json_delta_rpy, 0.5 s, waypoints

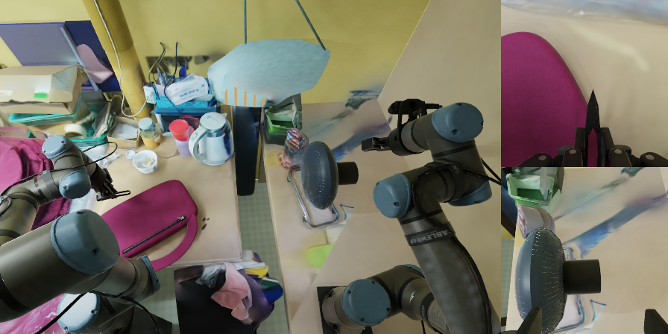R 381 -453 428, 48 0 -88, 0 -100 0, 88. L 404 436 115, 2 -14 -99, 98 20 0, 17. Camera -119 -44 1094, 55 -3 -84, -2 -100 3

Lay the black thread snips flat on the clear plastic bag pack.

{"left": {"position": {"x": -133.1, "y": 151.8, "z": -8.3}, "rotation": {"roll": 0.0, "pitch": -0.4, "yaw": -2.2}, "grip": 0.00}}
